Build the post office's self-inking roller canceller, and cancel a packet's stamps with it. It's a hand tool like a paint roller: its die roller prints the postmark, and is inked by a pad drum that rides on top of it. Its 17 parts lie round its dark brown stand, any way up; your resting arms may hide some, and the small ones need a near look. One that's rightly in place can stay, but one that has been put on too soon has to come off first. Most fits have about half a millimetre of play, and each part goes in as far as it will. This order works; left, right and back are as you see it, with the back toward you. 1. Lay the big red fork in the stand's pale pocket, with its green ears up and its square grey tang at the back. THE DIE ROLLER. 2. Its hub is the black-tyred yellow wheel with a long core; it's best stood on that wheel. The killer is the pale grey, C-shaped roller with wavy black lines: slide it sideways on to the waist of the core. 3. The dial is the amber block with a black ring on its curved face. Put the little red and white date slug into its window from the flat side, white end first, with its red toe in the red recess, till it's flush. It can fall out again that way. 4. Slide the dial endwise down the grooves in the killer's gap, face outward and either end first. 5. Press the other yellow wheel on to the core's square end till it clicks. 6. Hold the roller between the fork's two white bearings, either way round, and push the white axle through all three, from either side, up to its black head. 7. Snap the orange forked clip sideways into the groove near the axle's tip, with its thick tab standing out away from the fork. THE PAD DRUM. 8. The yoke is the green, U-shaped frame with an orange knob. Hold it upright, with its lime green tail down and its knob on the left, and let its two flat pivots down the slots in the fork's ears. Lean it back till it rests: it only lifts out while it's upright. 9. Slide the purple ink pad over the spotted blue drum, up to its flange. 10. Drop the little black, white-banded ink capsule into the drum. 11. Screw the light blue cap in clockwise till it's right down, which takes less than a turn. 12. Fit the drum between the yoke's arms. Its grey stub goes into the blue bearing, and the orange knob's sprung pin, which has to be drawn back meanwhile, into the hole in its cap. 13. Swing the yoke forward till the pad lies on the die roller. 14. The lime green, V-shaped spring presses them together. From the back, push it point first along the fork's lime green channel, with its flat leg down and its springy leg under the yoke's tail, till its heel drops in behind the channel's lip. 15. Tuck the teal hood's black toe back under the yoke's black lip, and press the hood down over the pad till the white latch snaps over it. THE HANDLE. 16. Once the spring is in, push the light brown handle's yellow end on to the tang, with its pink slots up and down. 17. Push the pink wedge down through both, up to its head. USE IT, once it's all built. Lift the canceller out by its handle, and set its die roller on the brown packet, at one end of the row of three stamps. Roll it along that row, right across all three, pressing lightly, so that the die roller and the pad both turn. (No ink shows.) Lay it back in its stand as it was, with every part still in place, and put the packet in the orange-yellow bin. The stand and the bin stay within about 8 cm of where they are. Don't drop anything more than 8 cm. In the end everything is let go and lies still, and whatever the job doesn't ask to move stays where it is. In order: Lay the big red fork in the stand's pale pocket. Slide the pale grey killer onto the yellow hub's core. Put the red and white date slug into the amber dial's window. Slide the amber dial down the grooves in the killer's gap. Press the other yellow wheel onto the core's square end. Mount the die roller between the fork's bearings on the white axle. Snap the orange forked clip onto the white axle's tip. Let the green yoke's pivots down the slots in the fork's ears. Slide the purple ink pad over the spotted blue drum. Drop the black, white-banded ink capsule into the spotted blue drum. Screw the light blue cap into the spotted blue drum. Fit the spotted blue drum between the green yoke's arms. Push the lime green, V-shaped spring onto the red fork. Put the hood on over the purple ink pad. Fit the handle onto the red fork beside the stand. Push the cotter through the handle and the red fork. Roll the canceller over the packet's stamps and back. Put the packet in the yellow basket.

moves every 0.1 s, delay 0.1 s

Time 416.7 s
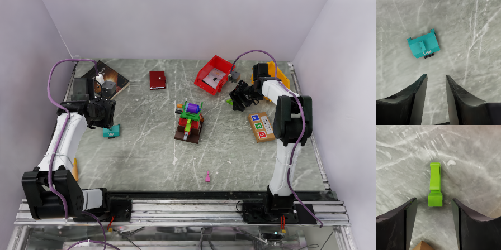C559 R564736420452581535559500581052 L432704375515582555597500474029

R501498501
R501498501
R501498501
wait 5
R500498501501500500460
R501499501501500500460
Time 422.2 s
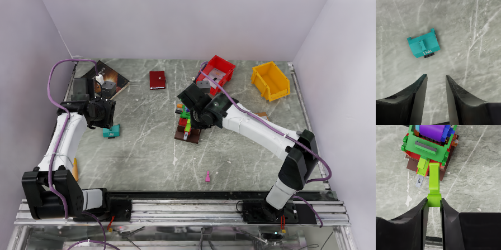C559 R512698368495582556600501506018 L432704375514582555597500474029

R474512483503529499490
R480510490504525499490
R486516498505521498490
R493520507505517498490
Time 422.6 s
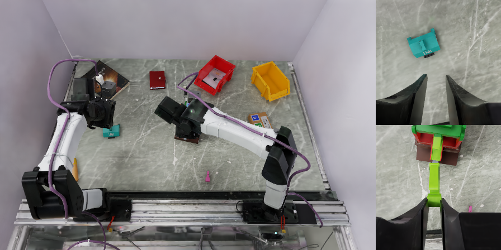C559 R505702361506584554599501487018 L432704375514582555597500474029

R497521516506513498490
R497521521506508499490
R499520523506505499490
R500520524506504498490
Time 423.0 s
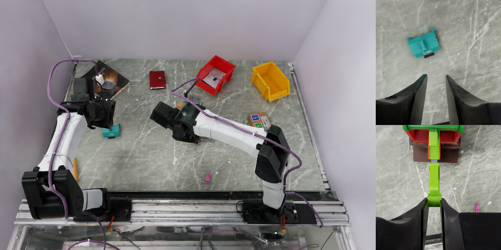C559 R504707362511583554598501480018 L432704375514582555597500474029

R500518525506504498490
R499514521505503498490
R499514518505502497490
R500515517504501496490
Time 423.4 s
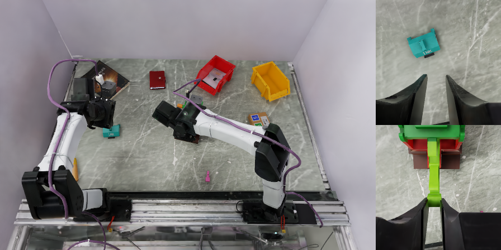C559 R505709366510583555597503477018 L432704375514582555597500474029

R501515517504500496490
R501516518504500495490
R502517518504501495490
R500515516504501496490
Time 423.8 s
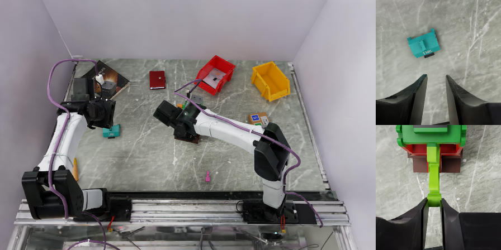C559 R505711368510583555597503477018 L432704375514582555597500474029

R500513514504501496490
R501510512503500496490
R500509512503500496490
R501509511503500495490
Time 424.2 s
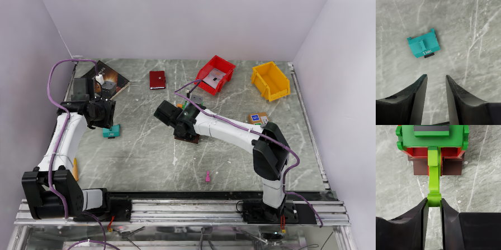C559 R505712368510582556597503477018 L432704375514582555597500474029

R501509511503501495490
R501508509503501496490
R500503508503501498490
R499497506503501500490
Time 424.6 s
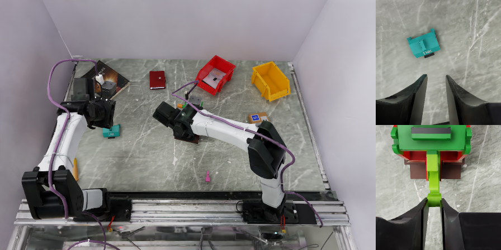C559 R506716370514582556597499477018 L432704375514582555597500474029

R499494504
R499495502
R499496501
R498496500
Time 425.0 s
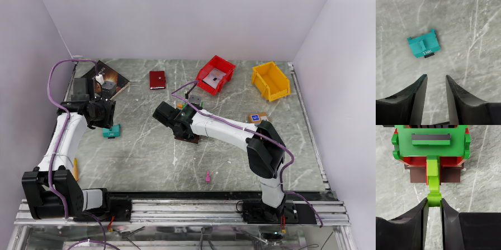C559 R506716371515581557597499477018 L432704375514582555597500474029

R498496500
R498497500
R499498499
hold
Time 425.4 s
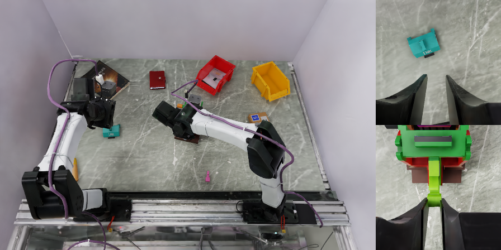C559 R505715371514580558597500477018 L432704375514582555597500474029

hold
R500501500
R501502500
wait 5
R500502499
R501502499
R501502499
R501502499
R501502499
R501502499
hold
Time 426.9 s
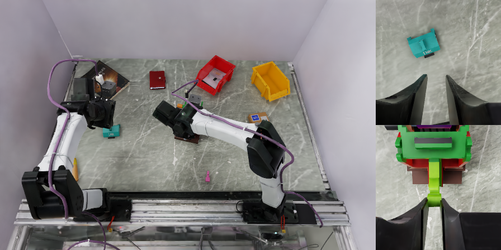C559 R505715372514580558597500476018 L432704375514582555597500474029

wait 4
R500502500
R501504502501501500490
R501505504
R501505506
R500503506
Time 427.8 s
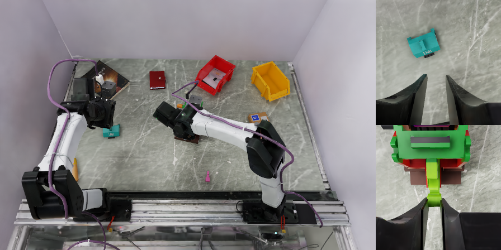C559 R506717372514580558597500476018 L432704375514582555597500474029

R500502505
R500502502
R500502502
R500503502
R500502501
R500502501
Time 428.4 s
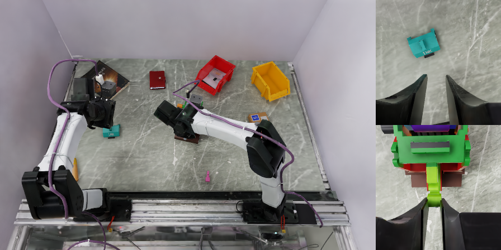C559 R506717373514580558597501475018 L432704375514582555597500474029

R500502501
R500502501
R500502501
R500502501
R500502501
R500502501
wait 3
R502501503500500498490
R503501505500501497490
R503501504
R502501504
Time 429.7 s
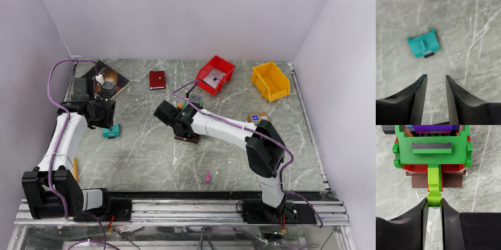C559 R506717373514580558597500476018 L432704375514582555597500474029

R502501504
R502501504
R502501503
R502501503
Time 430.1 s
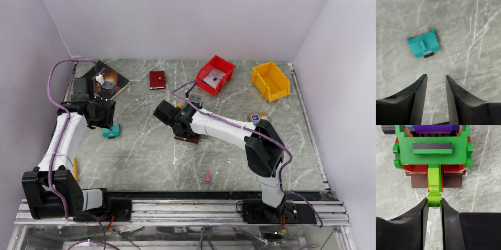C559 R506717373515580558597500476018 L432704375514582555597500474029

R502501503
R502501503
R502501503
R502501503
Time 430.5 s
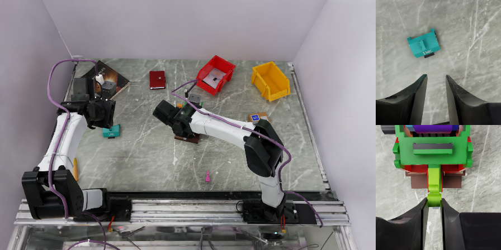C559 R506717374516580558597499476018 L432704375514582555597500474029

R502501502
R502501502
R502501502
R502501501
hold
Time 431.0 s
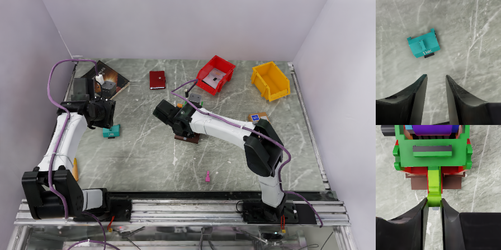C559 R506717374516580558597499475018 L432704375514582555597500474029

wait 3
R501501502
R502501505
R502501507
R503500509
R502500509
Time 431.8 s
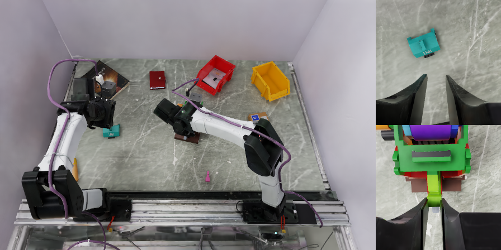C559 R507717376516579559597500474018 L432704375514582555597500474029

R502500508500500499490
R501500505
R501499504
R501499504
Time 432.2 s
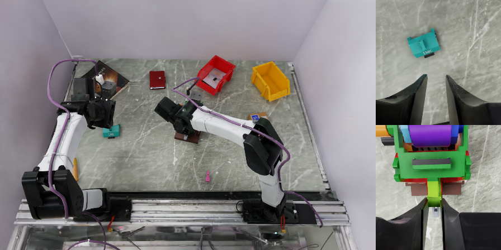C559 R507717377516579559597499474018 L432704375514582555597500474029

R501499504
R501499504
R501499504
R501499504
R501499504
R501499504
R501499504
R501499504
R501499504
R501499504
R500500501
R500501499
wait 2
R500501499500500500514
R500501499500500500514
R500501499500500500513
R499499497
R494494494
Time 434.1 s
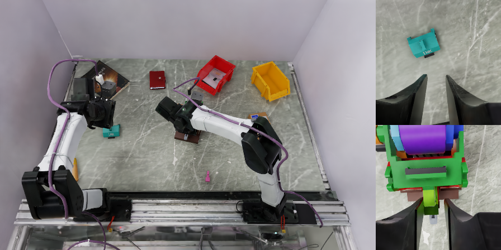C559 R509719379519579558596497472031 L432704375514582555597500474029

R495493494
R496493495
R496493495
R496493495
R496493496
R497493497
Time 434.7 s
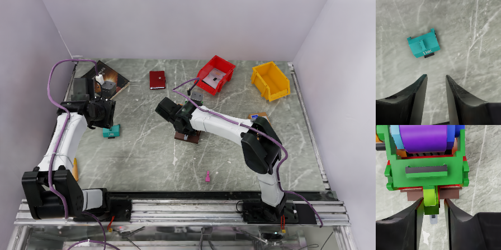C559 R508719378519579558596497473031 L432704375514582555597500474029

R498494498
R499496499
hold
R500501499
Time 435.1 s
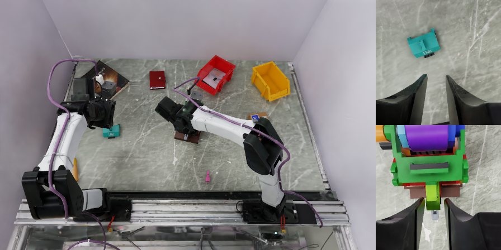C559 R508717378517579559596499473031 L432704375514582555597500474029

R500502499
hold
hold
hold
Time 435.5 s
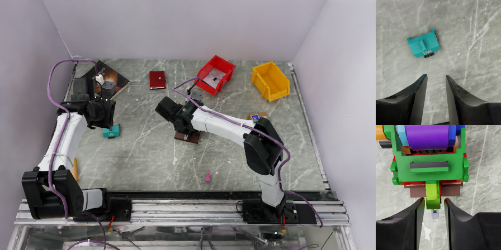C559 R508717377517579559596499473031 L432704375514582555597500474029

hold
hold
R499492496 L496507503500493500511
R498483492 L492515506501486500511
R497473489 L488524509501480500508
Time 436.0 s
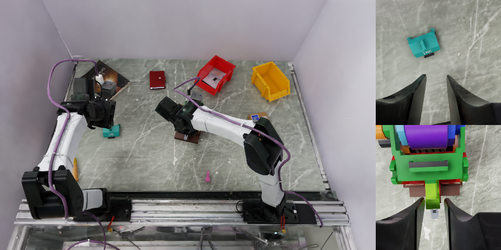C559 R508717376518580558596497474031 L432705375513582555597500478039

R494465488 L485529512501476500500
R504460488501499502500 L485528516502477500500
R516459489501498502500 L485527519504478501500
R532466493501495502500 L489520518505483501500
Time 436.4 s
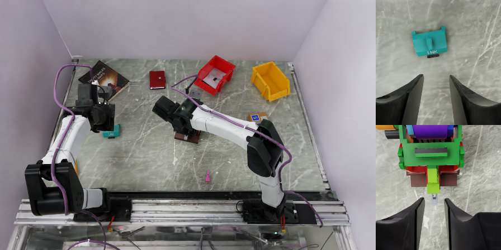C559 R508709372516580558597498476031 L428715376502584554600500498040

R542475497500493501500 L492515516505488501500
R549487500499491499500 L494509515505491501500
R534494506500492499500 L496505513505494501500
R529499508500491500500 L497507510503496501500
